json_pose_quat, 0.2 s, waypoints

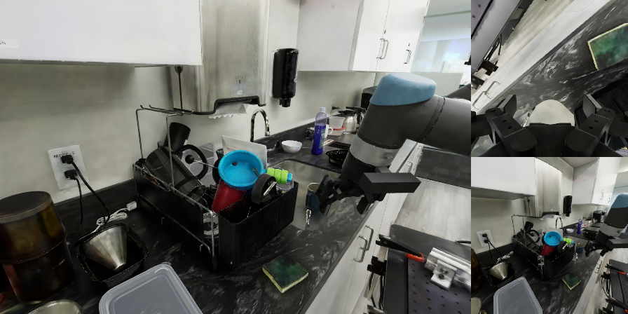R 411 176 293, 23 -14 -96, 65 76 4, 84. Camera 282 675 588, 64 -68 -34, -73 -69 0
{"arm": {"position": [0.411, 0.176, 0.293], "rotation": [0.135, 0.344, 0.929, -0.028], "gripper": 0.084}}

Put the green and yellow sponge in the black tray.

{"arm": {"position": [0.455, 0.261, 0.239], "rotation": [0.126, 0.185, 0.974, -0.019], "gripper": 0.085}}
